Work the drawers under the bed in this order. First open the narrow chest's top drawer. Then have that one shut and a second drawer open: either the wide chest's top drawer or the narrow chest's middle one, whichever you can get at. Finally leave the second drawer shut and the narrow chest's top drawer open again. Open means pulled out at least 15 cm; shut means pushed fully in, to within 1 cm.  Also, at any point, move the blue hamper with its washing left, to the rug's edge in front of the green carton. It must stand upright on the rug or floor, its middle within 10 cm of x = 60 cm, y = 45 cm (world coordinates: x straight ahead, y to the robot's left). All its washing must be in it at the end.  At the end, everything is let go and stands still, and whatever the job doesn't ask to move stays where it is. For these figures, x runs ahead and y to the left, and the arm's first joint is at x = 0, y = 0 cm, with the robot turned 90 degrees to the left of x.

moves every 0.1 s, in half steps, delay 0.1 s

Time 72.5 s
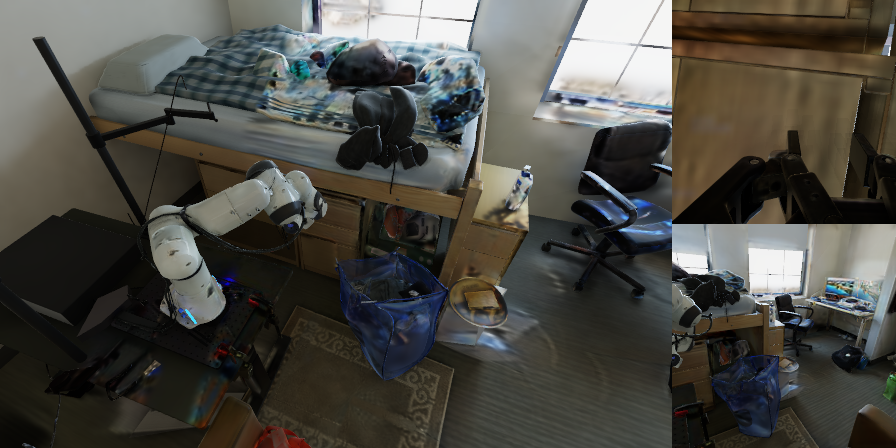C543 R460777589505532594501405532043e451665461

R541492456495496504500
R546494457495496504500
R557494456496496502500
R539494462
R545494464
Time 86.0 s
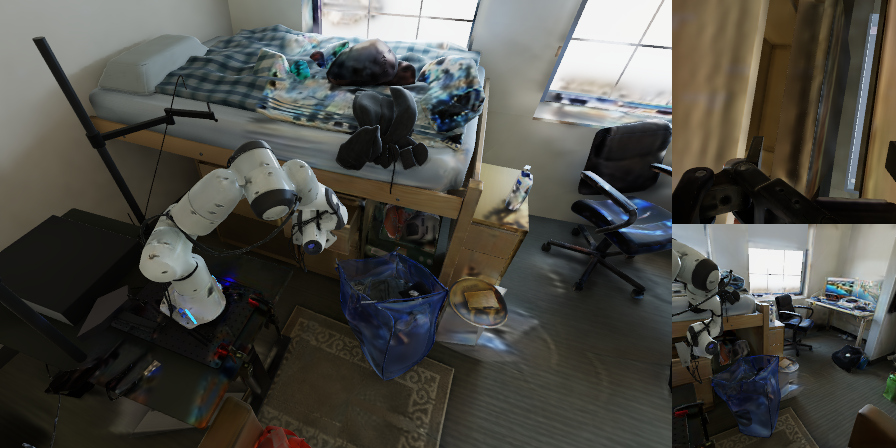C543 R482750535503534594502406534088e453627425

done
